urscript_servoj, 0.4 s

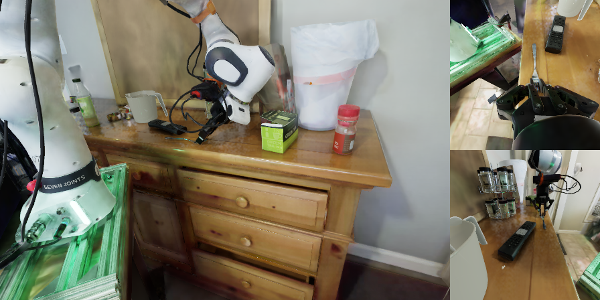R joints 8 16 -2 -134 31 115 25, 357 140 19, -51 42 -75, 65 76 -1, 21. Camera 227 -579 348, 25 85 -46, 94 -32 -8
servoj([0.1350, 0.2711, -0.0411, -2.3447, 0.5355, 2.0046, 0.4315])
rq_move(195)

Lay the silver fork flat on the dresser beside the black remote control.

servoj([0.1349, 0.2648, -0.0411, -2.3474, 0.5337, 1.9970, 0.4341])
rq_move(255)
